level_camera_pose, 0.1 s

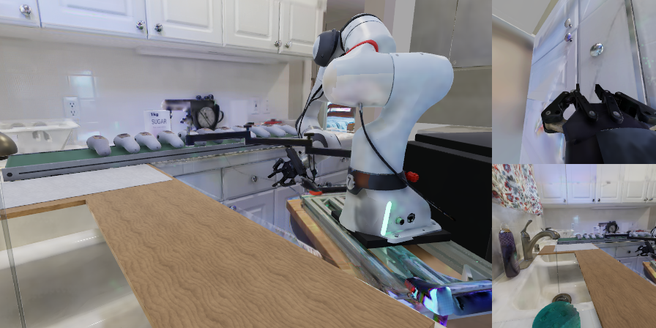R 124 380 1309, -78 59 22, -40 -74 54, 44. Camera 237, 0 22 97, 100 0 0
R531595577422559522460426554044

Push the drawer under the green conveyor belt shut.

R530594580422559522461427556044
